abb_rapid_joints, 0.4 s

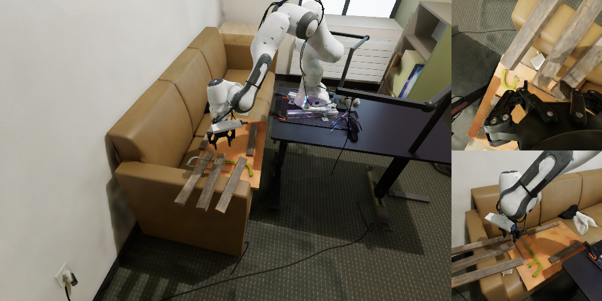R joints 57 41 -8 -104 24 143 89, 399 503 342, -11 11 -99, 86 52 -4, 70. Camera 151 1418 1197, 18 -71 -68, -97 -25 0
MoveAbsJ [57.4,40.9,-8.1,-104.3,23.6,143.1,89.4], vmax, fine, tool0;
g_MoveTo 69.6;

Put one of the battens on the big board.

MoveAbsJ [60.8,48.7,-10.0,-90.4,26.1,139.4,106.4], vmax, fine, tool0;
g_MoveTo 69.5;
